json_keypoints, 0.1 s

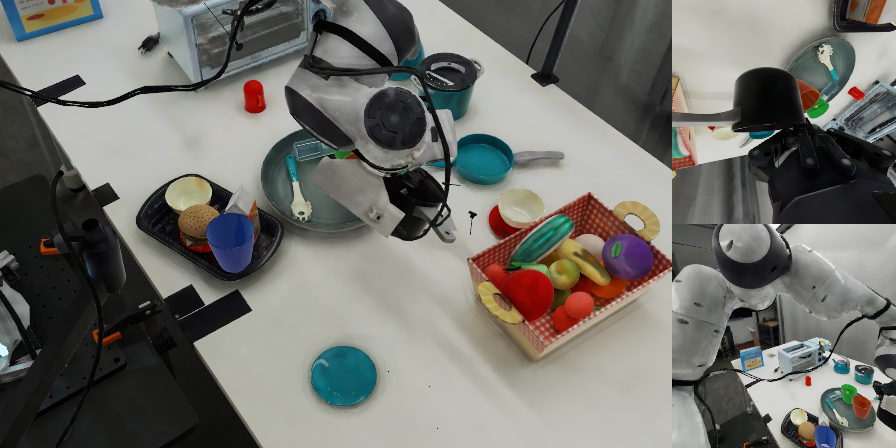R 617 -166 175, 37 46 -81, -35 87 34, 6. Camera 102 -756 982, 37 51 -78, 81 -58 0
{"arm": {"points": [572.9, -221.1, 271.8, 621.4, -177.3, 170.4, 612.2, -154.3, 179.3]}}

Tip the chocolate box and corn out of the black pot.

{"arm": {"points": [546.1, -217.6, 279.5, 583.0, -181.1, 170.8, 578.7, -162.7, 177.4]}}
